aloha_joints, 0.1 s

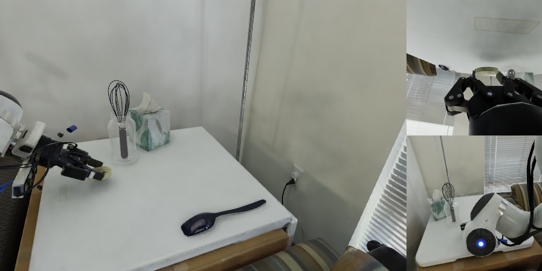R joints 55 62 -32 -97 -68 150 134, 672 195 51, 66 -51 -55, 56 82 -10, 65. Camera 310 -354 477, 77 46 -44, 54 -84 6
[0.960, 1.083, -0.556, -1.692, -1.191, 2.613, 2.343, 0.74]

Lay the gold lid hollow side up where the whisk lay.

[0.933, 0.977, -0.541, -1.806, -1.169, 2.556, 2.144, 0.28]
